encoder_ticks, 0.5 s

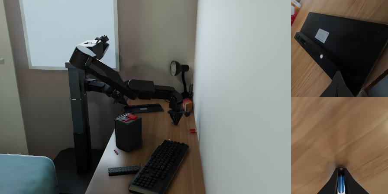R joints -60 5 59 -34 -71 -61 65, 591 -169 15, 3 -3 -100, -63 -78 0, 9. L joints -31 -9 -27 124 -41 -12 -41, 225 78 32, 79 -13 -60, -53 -64 -56, 0. Camera 562 -1829 799, -10 93 -34, 99 10 0
1367,2110,2722,1657,1242,1353,2793,9,1693,1951,1742,3453,1577,1915,1584,0

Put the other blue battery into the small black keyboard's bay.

1411,2134,2833,1287,1315,1230,2818,0,1695,1954,1744,3448,1580,1909,1574,0
